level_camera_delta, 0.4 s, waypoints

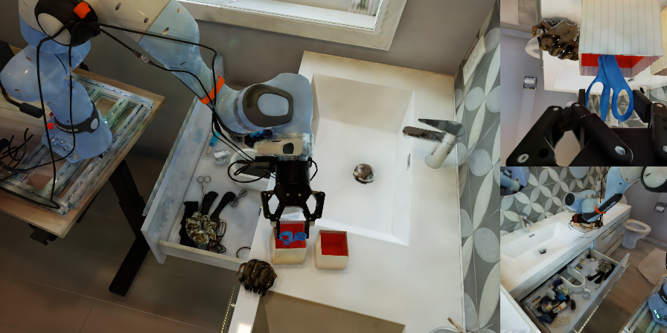R 96 808 375, -1 56 -83, 100 4 2, 60. Camera 930, 0 82 57, 100 0 0

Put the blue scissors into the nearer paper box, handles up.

R499514498499499499460
